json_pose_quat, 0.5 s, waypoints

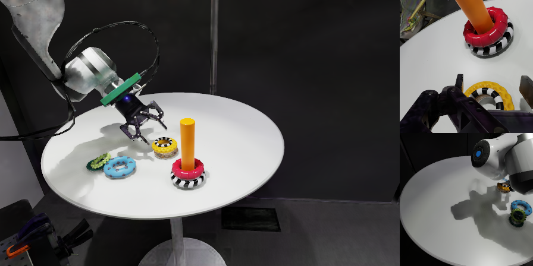R 567 115 87, 18 -80 -57, -88 13 -46, 72. Camera 186 -479 482, 61 63 -49, 72 -70 -1
{"arm": {"position": [0.567, 0.115, 0.087], "rotation": [0.171, 0.501, -0.732, 0.429], "gripper": 0.072}}

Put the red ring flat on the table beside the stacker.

{"arm": {"position": [0.530, 0.064, 0.087], "rotation": [-0.009, 0.272, -0.857, 0.437], "gripper": 0.054}}
